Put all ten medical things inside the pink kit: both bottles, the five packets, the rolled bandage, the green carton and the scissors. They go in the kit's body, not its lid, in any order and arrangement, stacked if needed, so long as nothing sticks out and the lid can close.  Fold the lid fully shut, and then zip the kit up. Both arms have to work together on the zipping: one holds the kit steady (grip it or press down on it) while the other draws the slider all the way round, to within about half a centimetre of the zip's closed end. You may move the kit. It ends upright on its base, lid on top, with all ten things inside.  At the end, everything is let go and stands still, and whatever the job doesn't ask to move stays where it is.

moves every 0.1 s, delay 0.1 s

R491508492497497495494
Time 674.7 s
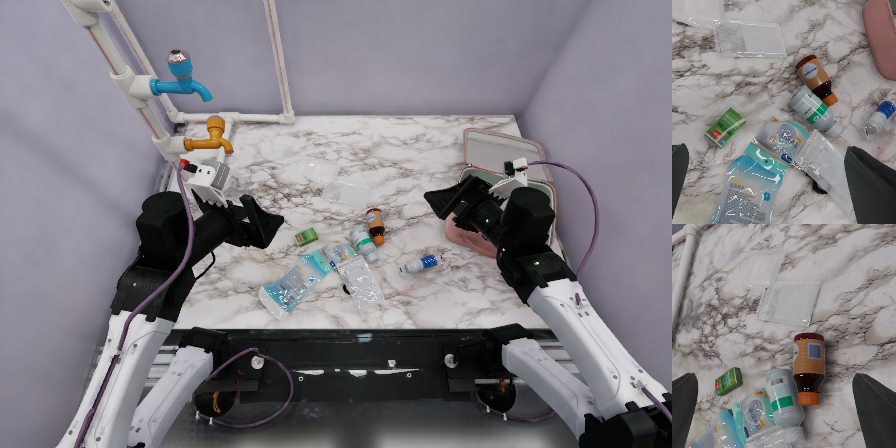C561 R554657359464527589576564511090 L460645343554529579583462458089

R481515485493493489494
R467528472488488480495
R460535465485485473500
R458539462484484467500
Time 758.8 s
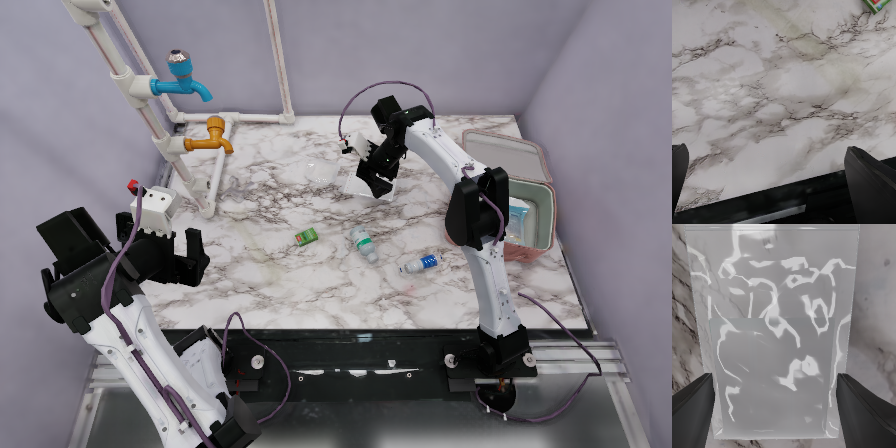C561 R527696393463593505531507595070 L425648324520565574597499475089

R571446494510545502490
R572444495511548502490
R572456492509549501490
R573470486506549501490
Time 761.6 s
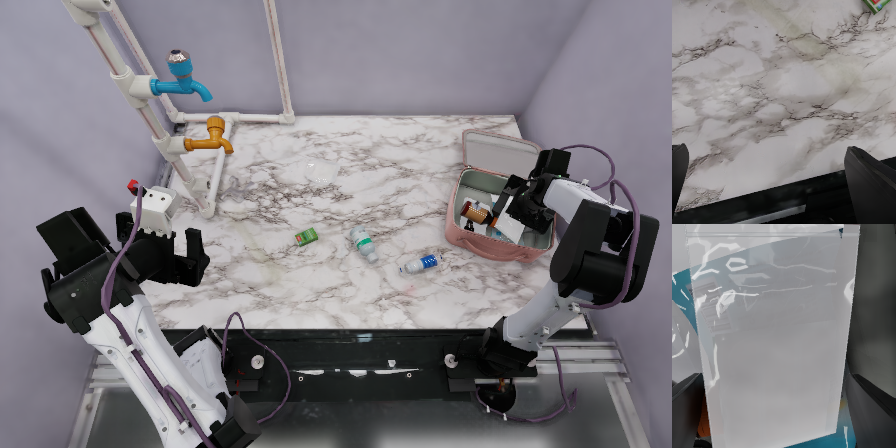C561 R616703370522590538584502446081 L425648324520565574597499475089

R499503495
R498503495
R498502495
R498501496
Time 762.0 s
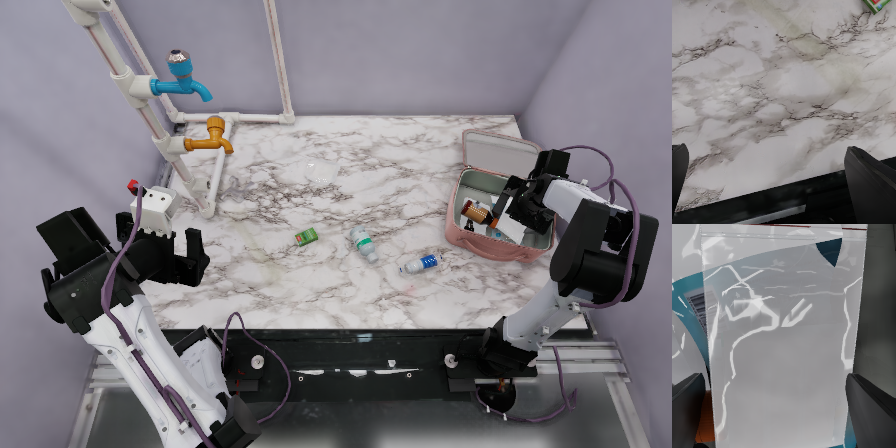C561 R616703370522590537584502446081 L425648324520565574597499475089

R498501496
R498500497
R498500497
R498500498
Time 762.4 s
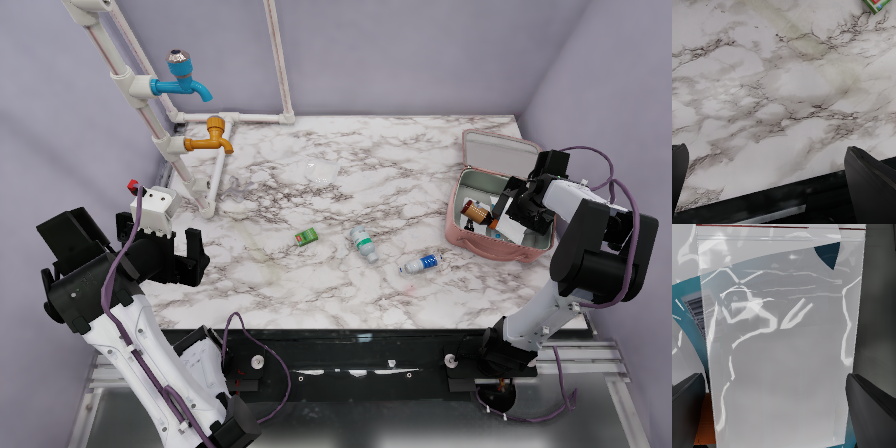C561 R616704369522591536584501445081 L425648324520565574597499475089

hold
hold
hold
R499483500
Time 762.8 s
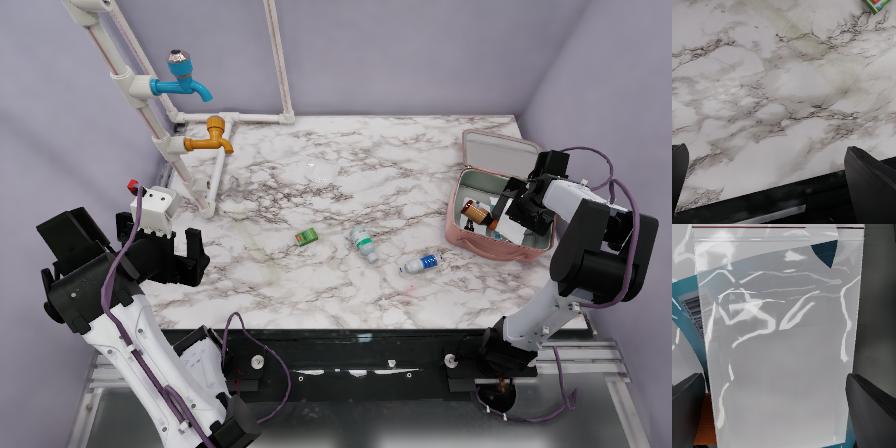C561 R616704368522591535584501445081 L425648324520565574597499475089

R499467500
R499443501
R500420504503500499500
R480420506507494498500
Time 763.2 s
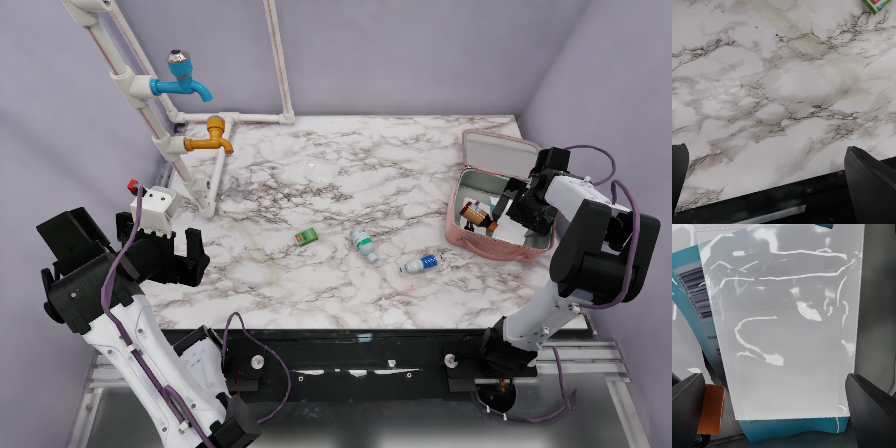C561 R614700366520594529584499446081 L425648324520565574597499475089

R458429504509489498500
R433455497507483499500
R422473495505480500500
R421485495505481500500
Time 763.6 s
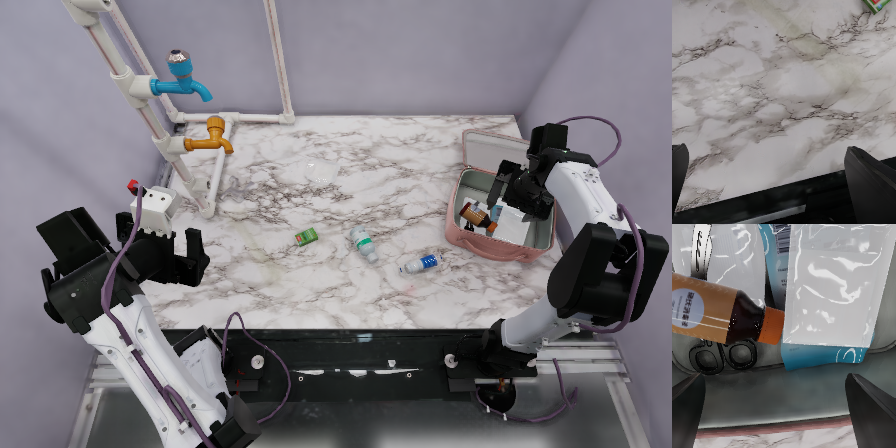C561 R600683366516593534591500460081 L425648324520565574597499475089

R422490494505483500500
R423489498507484501482
R423488501509485501482
R423489502509485502486
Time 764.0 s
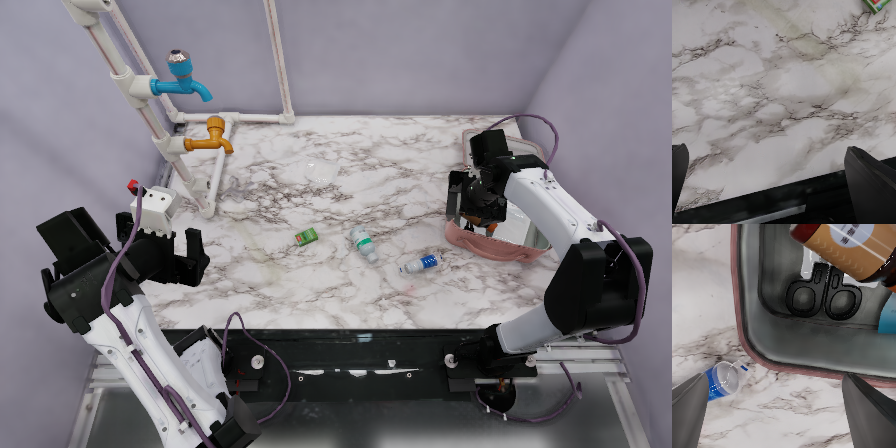C561 R574684361507594534599498485071 L425648324520565574597499475089

R422492503509485503500
R420495504508485504500
R418498508508485504500
R413496513509485505500
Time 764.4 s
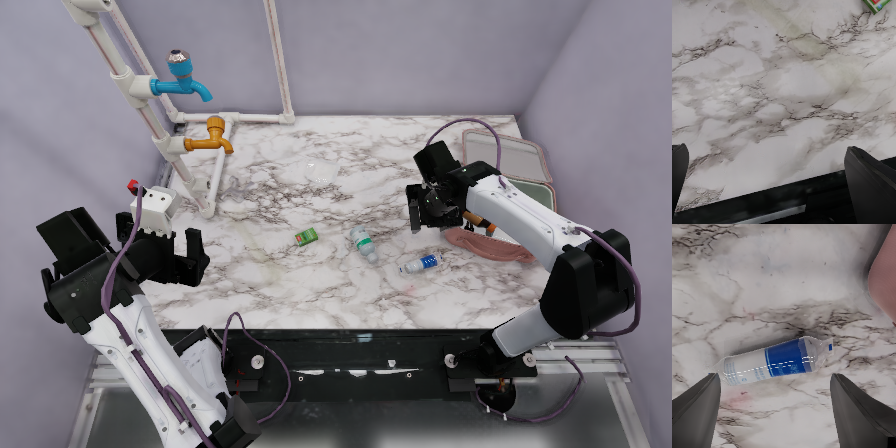C561 R550686355500594533600497510064 L425648324520565574597499475089

R410493516510485507500
R415500518511487509500
R422510519511489509500
R446519520510495509500
